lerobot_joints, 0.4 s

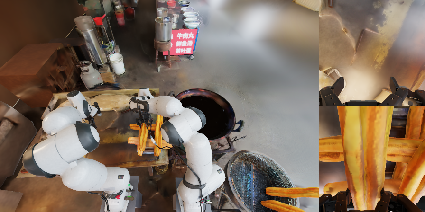R joints 29 28 5 -102 14 107 26, 420 109 164, -45 2 -90, 2 -100 -3, 53. L joints 1 -6 31 -138 5 133 86, 406 504 232, 0 1 -100, -85 -53 0, 90. Camera -120 -38 1156, 62 2 -78, 4 -100 0
{"right_j1.pos": 29.0, "right_j2.pos": 28.0, "right_j3.pos": 5.1, "right_j4.pos": -102.0, "right_j5.pos": 14.1, "right_j6.pos": 107.1, "right_j7.pos": 25.6, "right_grip.pos": 59, "left_j1.pos": 0.7, "left_j2.pos": -5.8, "left_j3.pos": 30.7, "left_j4.pos": -137.9, "left_j5.pos": 5.3, "left_j6.pos": 132.9, "left_j7.pos": 85.8, "left_grip.pos": 100}

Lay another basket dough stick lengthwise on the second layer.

{"right_j1.pos": 28.8, "right_j2.pos": 31.0, "right_j3.pos": 6.1, "right_j4.pos": -102.1, "right_j5.pos": 16.6, "right_j6.pos": 110.3, "right_j7.pos": 24.4, "right_grip.pos": 59, "left_j1.pos": 0.7, "left_j2.pos": -5.8, "left_j3.pos": 30.7, "left_j4.pos": -137.9, "left_j5.pos": 5.3, "left_j6.pos": 132.9, "left_j7.pos": 85.8, "left_grip.pos": 100}
